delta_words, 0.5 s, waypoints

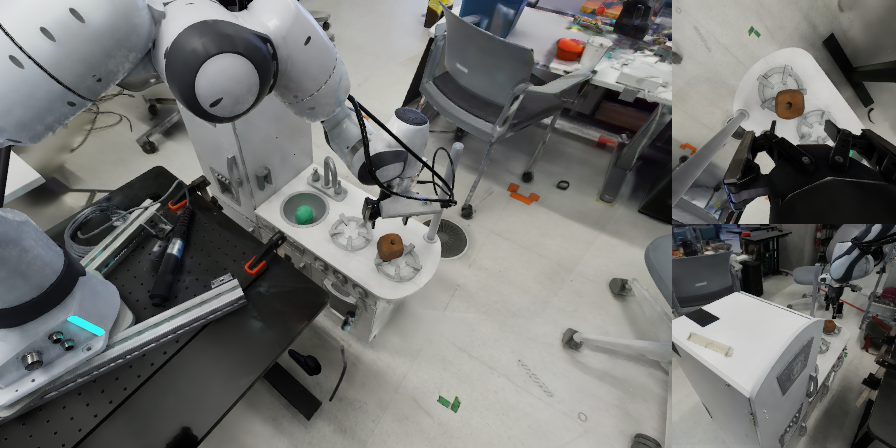R 147 760 604, -1 100 -1, -99 -1 -15, 84. Camera 900, 0 78 62, 100 0 0

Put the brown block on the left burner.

R right 14 down 6 near 14 tipaway 1 cw 1 tipright 1 close 1
